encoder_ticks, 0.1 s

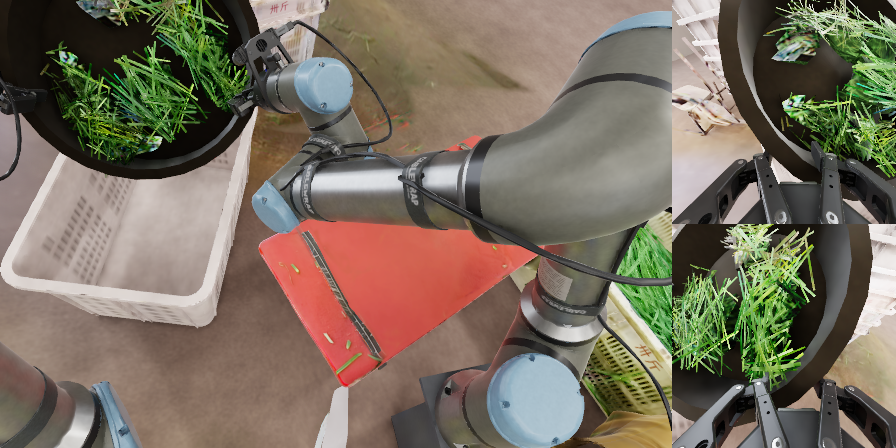R joints -48 -112 -113 3 77 1, 653 -42 241, 70 31 -64, 51 -85 15, 61. L joints -63 -110 -112 -20 48 62, 692 355 245, 62 -46 -64, -68 -72 -14, 61. Camera -2 -3 857, 46 -21 -86, -21 -97 12
1497,768,766,2078,2929,2055,61,1327,801,776,1817,2593,2752,61

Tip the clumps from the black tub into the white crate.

1509,738,776,2134,2897,2034,22,1336,773,777,1893,2569,2747,21
